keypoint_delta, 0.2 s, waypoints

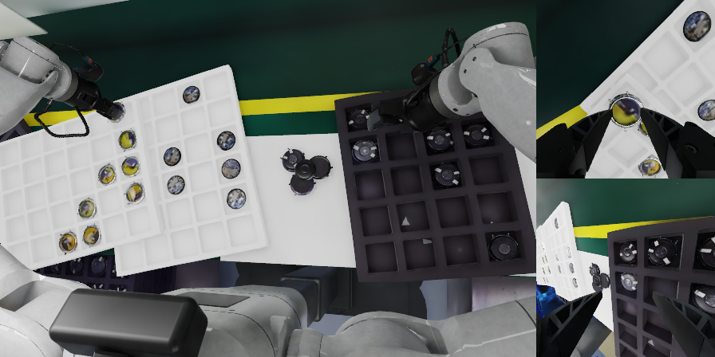R 39 752 215, -54 84 -4, 84 55 4, 75. L -632 780 332, -3 100 1, 85 3 -53, 53. Camera 865, -26 95 17, 96 27 0

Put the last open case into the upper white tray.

R500500500496498500504502500 L501511500487500510513501491
